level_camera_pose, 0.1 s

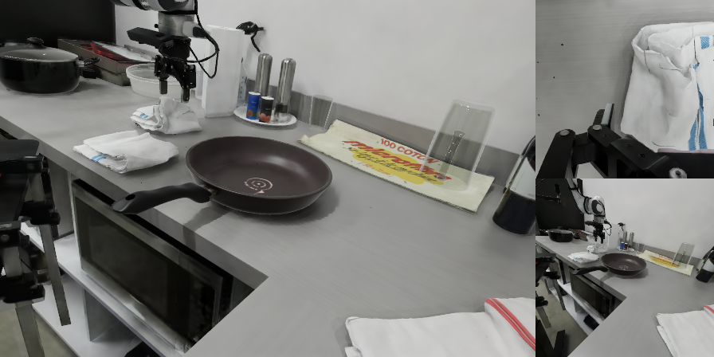R -227 248 947, -1 100 1, -79 -1 62, 89. Camera 343, 6 43 90, 99 -14 0
R443562487499600501421499562089

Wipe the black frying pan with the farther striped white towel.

R443545485499600500421499561089
